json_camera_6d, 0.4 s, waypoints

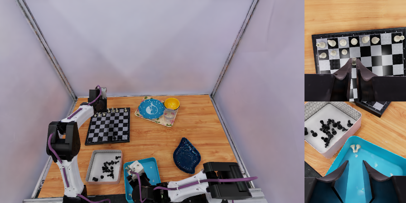R -96 366 736, -59 -30 75, 77 -48 42, 27. L -325 49 998, -1 -7 100, 100 1 1, 8. Camera 886, 1 -67 -74
{"right": {"position": [-0.096, 0.366, 0.736], "rotation": [-0.229, -0.827, -0.514, 0.773, -0.476, 0.420], "gripper": 0.027}, "left": {"position": [-0.325, 0.049, 0.998], "rotation": [0.013, -0.997, -0.074, 1.000, 0.013, 0.008], "gripper": 0.008}}

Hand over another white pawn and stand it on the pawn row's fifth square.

{"right": {"position": [-0.096, 0.366, 0.736], "rotation": [-0.229, -0.827, -0.514, 0.773, -0.476, 0.420], "gripper": 0.028}, "left": {"position": [-0.325, 0.043, 1.010], "rotation": [0.026, -0.994, -0.108, 1.000, 0.025, 0.008], "gripper": 0.000}}
